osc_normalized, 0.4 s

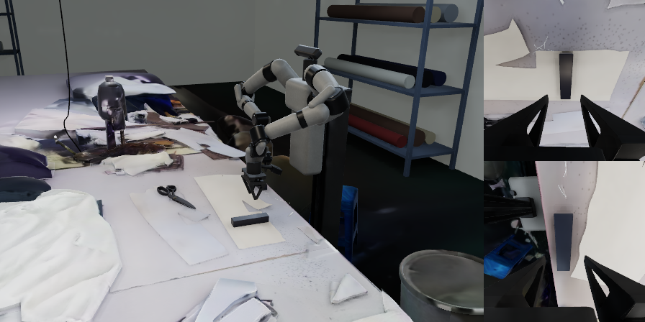R 185 -81 75, 0 1 -100, 100 -2 0, 66. L 346 262 125, 1 -1 -100, 2 100 -1, 55. Camera 917 1699 822, -32 -88 -34, -94 34 0

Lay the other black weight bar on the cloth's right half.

[-0.018, -0.008, -0.070, 0.000, 0.000, -0.003, -0.49, 0.000, 0.000, 0.000, 0.000, 0.000, 0.000, -0.24]
